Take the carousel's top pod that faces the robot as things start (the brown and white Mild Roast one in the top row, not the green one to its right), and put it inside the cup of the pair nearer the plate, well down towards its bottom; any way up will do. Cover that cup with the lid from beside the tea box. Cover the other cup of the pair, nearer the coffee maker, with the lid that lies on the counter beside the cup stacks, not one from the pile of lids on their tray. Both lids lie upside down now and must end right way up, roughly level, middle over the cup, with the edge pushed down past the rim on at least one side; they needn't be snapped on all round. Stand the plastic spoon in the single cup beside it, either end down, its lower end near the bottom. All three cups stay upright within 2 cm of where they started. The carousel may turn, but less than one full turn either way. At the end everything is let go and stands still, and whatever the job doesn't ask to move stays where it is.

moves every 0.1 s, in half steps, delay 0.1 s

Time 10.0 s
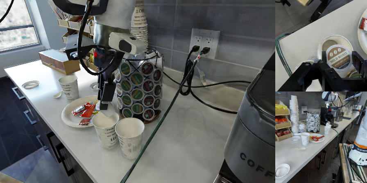C531 R474571346476597492470500595050e384458319

R487500499498498511490
R485500499498500511490
R491502498497500507490
R496502499
hold
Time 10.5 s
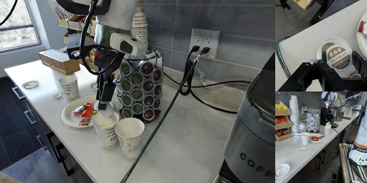C531 R473571346473596491469500595050e385459320

hold
hold
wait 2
R498524502
R498550502
R500548502
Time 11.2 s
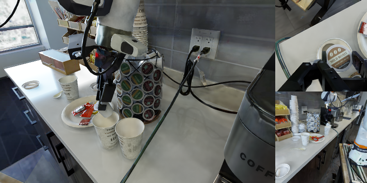C531 R472571346472595491469500595050e386459321

R502562502
R505564503
R505562503
R503556504
R501548504
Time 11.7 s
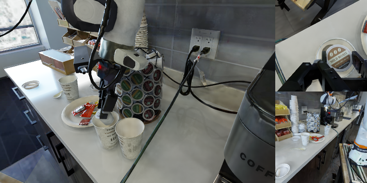C531 R472580346470595490469501595049e389461325

R501542504503498495490
R501534504503498495490
R501530504503500495490
R501530504503500493490
R501526504503500493490
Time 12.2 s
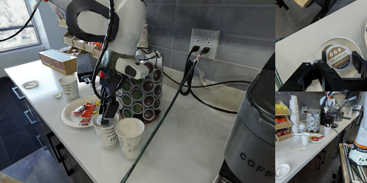C531 R473586346469595489469501595049e391463328

R499526504503500493490
R499526504505500495490
R499522504505500495490
R499520504503498495490
R498516502503498493514
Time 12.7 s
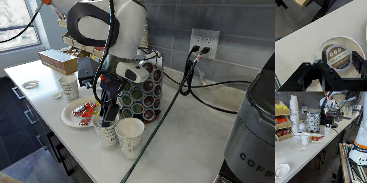C531 R473588346469595490469500595049e392463329

R499514504503498493500
R499512504503500493500
R498512502503500493496
R498510502503500493495
R498510502503500493495
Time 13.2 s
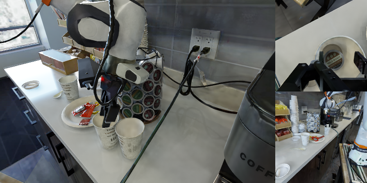C531 R473588346471595490469500595052e392463329

R494508501
R494500501
R496494501
R496490499
R498492498
